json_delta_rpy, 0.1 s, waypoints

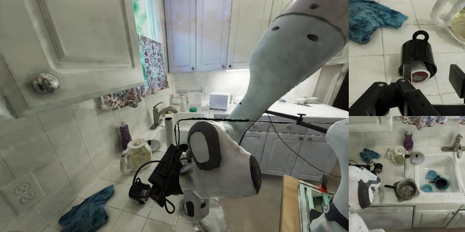R 522 292 142, 82 15 -55, 28 -95 15, 50. Camera 233 477 530, 62 -69 -36, -76 -65 -6

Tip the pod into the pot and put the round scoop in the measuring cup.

{"arm": {"position": {"x": 5.5, "y": 5.3, "z": 4.0}, "rotation": {"roll": 0.2, "pitch": -1.3, "yaw": 0.2}}}
